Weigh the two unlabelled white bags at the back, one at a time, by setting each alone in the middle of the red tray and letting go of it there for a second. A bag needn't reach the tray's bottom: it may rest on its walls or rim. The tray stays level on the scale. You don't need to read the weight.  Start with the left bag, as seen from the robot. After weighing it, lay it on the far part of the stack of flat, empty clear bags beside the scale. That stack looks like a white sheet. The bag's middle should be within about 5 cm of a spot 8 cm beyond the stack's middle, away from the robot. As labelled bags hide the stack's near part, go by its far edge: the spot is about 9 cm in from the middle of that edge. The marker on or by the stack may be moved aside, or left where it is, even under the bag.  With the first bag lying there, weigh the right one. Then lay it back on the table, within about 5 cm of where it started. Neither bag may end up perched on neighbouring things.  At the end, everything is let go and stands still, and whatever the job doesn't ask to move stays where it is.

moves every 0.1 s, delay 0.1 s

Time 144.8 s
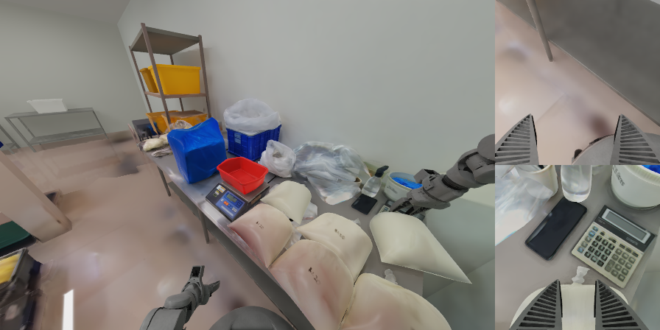C532 R679632361511594532595500468050e631555272 L452718325500586551600501499119e441606208 E500530

R501509507498499501500
R500509508498499502500
R501510508498499502500
R500504507
R499504506
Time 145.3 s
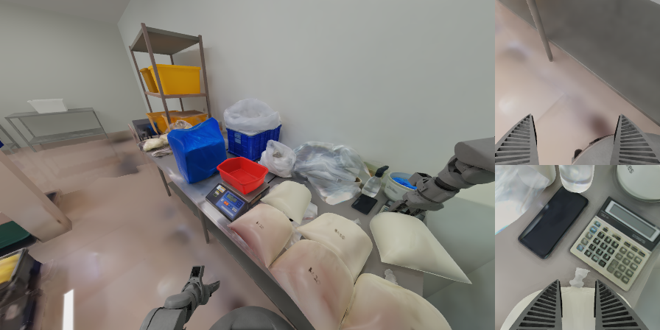C532 R680638363508596527595500469050e627555281 L452718325500586551600501499119e441606208 E500530

R501509503499500500500
R501512501
R499509504499500501500
R500509502
R500507502e497497505
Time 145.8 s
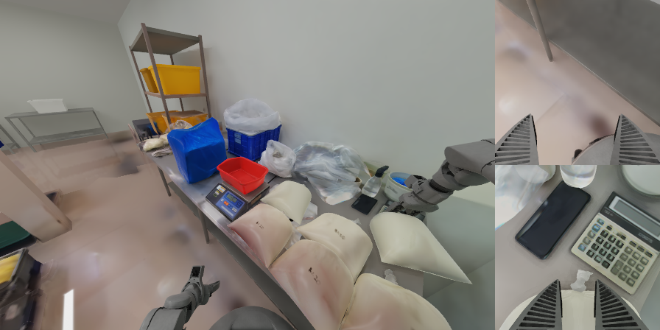C532 R680643364508597525595501469050e625556284 L452718325500586551600501499119e441606208 E500530

R501506501
R502504499499501500500
R502505500
R501505500
R501505500499500500500
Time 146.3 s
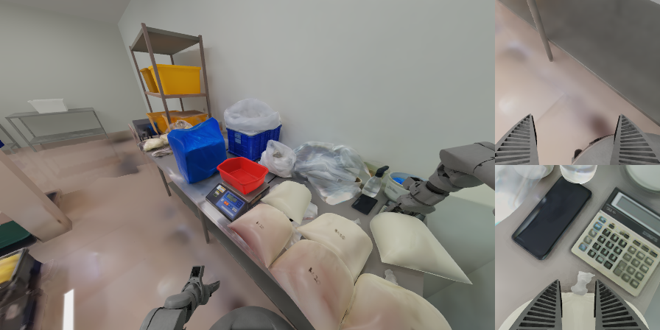C532 R680645364508597524595500468050e624556287 L452718325500586551600501499119e441606208 E500530

R501506499e495497508
R500505499
R500504500
R501504499499500501500e495497508
R500504499e495496509
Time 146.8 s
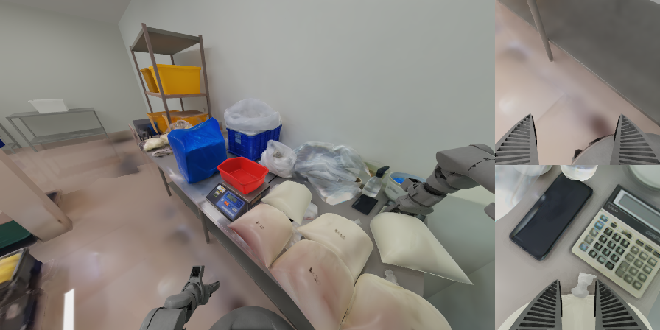C532 R680648364507597523595500469050e622556288 L452718325500586551600501499119e441606208 E500530

R500500500
R500501501
R500502500
R500502500
R500503500
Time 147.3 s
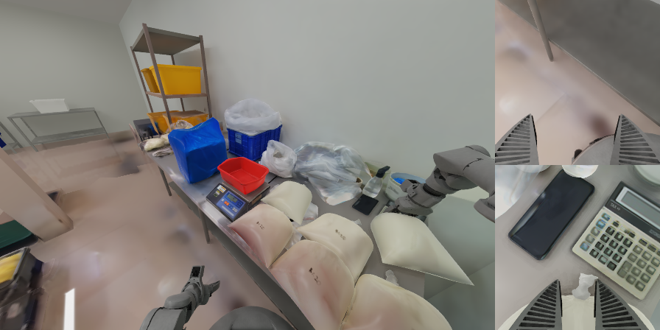C532 R680649364507597522595500469050e621555291 L452718325500586551600501499119e441606208 E500530

R500504500e493499508
R500504500499500500500e492499510
R498507497e492497510
R499501500
R500501501
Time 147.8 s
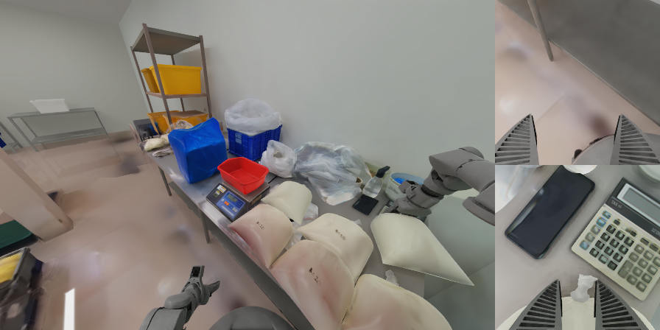C532 R680650364507597521595500469050e619556293 L452718325500586551600501499119e441606208 E500530

Re493498509
Re493498509
R496506496e496497505
R498503498e498495504
Re498494505
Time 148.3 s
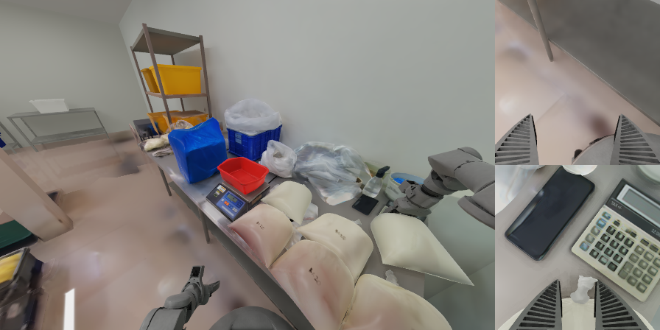C532 R680651364507597521595500469050e618557294 L452718325500586551600501499119e441606208 E500530

Re497494505
Re498494505
Re498494504
Re498494504
Re498494504
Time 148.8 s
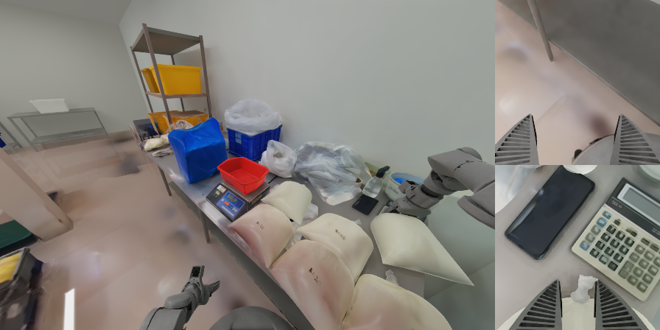C532 R680651364507597521595500469050e617557294 L452718325500586551600501499119e441606208 E500530

Re498494504
R500500500500500500460e493498508
R500500500500500500460e493498508
R494506498499500502468e496498505
R496504498499500501474e498496504
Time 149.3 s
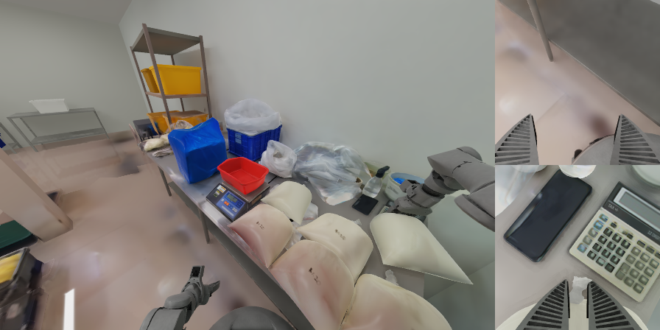C532 R681650364508597522595500469026e616557295 L452717325500586551600501499119e441606208 E500530

R497502499499501501475
R497501498499501501475
R497501499
R497502499
R498502499
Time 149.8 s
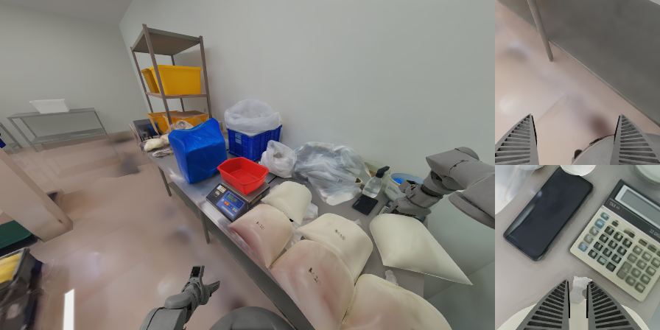C531 R681650365508597521595500468026e615556296 L452718325500586551600501499119e441606208 E500530

R498502499e503501498
R498501499e503501497
hold
R500500500500500500490 B500500500
hold
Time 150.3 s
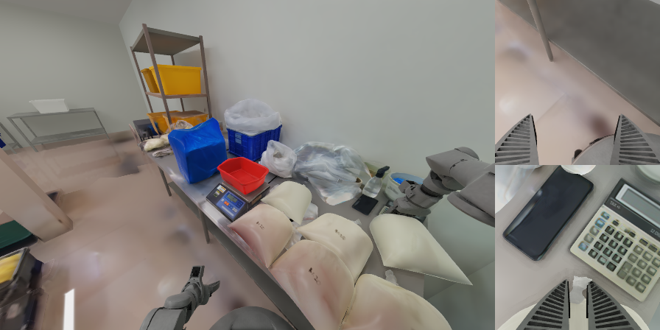C532 R680651364507597521595500468026e616556296 L452718325500586551600501499119e441606208 E500530

hold
hold
hold
hold
R501497502502500499490
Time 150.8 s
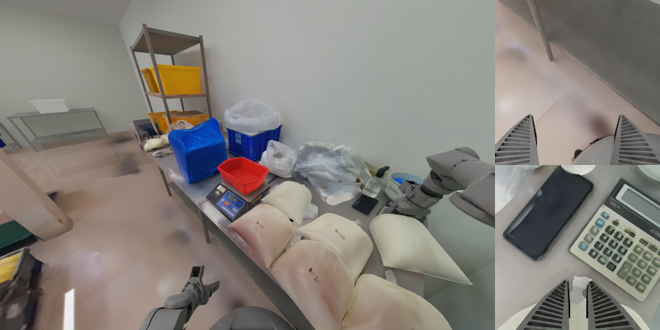C532 R680651364507597521595500468025e617556294 L452718325500586551600501499119e441606208 E500530

R503493505504500499490
R505491504504499498490e519502476
R507490504504500498490
R507486504507501497490
R506483503509502496490
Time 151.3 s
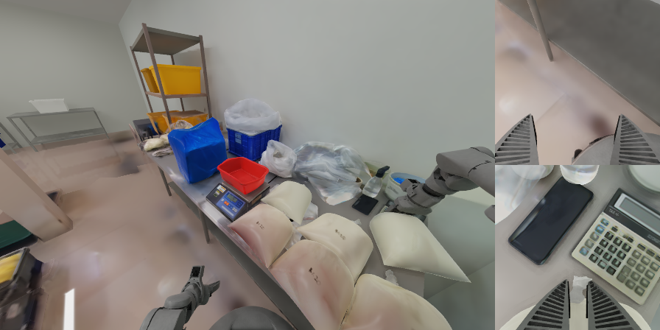C532 R681646367510595529594500467025e625557283 L452718325500586551600501499119e441606208 E500530

R506486497508502496490
R508492492505502496490
R508491494506502496490
R508488496508502495490
R509485498508503495490
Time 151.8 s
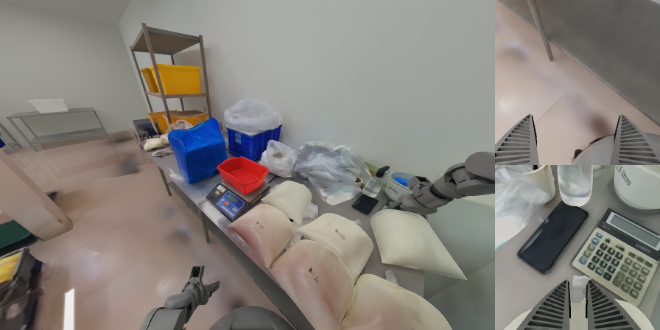C532 R680640367515590541593501464024e633557265 L452718325500586551600501499119e441606208 E500530

R510487498507502496490e507494471
R509484500507502495490
R507490496507503494490
R502498488506503495490e498519466
R502496488507503495490e494532467
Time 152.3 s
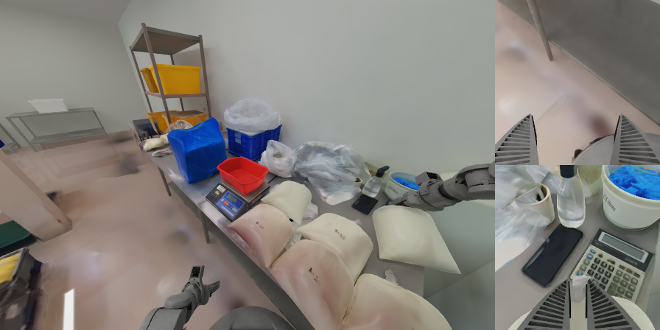C532 R682631369521583552592500461023e635558252 L452718325500586551600501499119e441606208 E500530

R503500488505503496490e494530476
R503501487505504497490e493529479
R501497490506503497490
R498493493507502497490
R498490495507503497490
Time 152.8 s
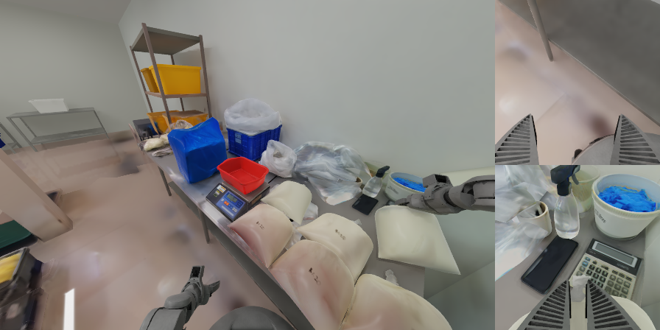C532 R683626366529574560590499457022e632569242 L452718325500586551600501499119e441606208 E500530

R499493498505502498490
R499490500506501498490
R499484500508502497490
R500481501509503496490
R501478502510503496490
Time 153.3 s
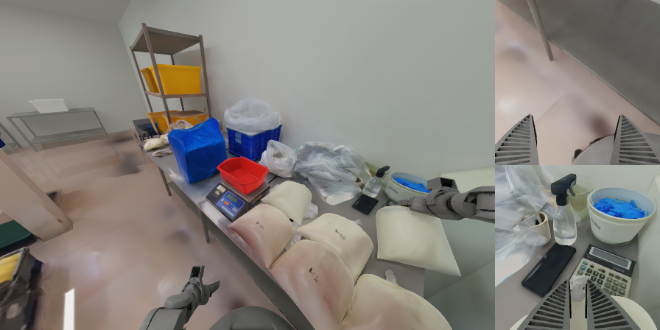C532 R682623364535568565589499454022e629576233 L452718325500586551600501499119e441606208 E500530

R502481504508502497490
R502479504509502496490
R502475504510503495490
R503472504511503494490
R503475504510503495490
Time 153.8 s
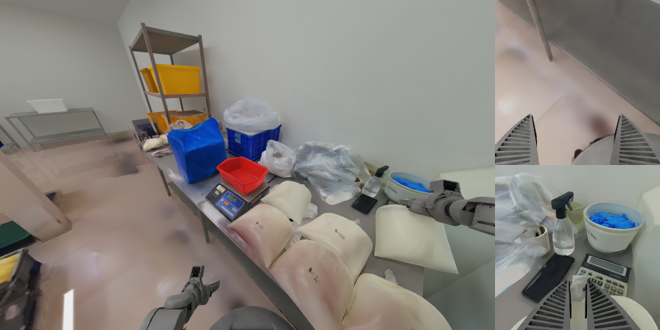C532 R680618363540558571587499451022e624582226 L452718325500586551600501499119e441606208 E500530

R503474503510503495490e489512489
R503472503511503495490
R503469503512503494490
R503473503510503495490
R502474502509503495490
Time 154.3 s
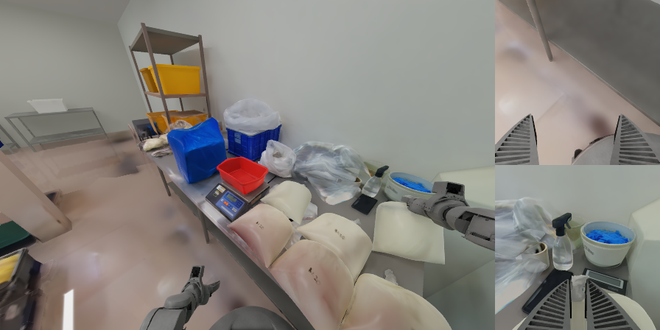C532 R680612363547546576585499448020e619588220 L452718325500586551600501499119e441606208 E500530

R502472502510503494490
R502468502512503493490
R503469502511502494490
R503469502511502495490
R502467502511503494490
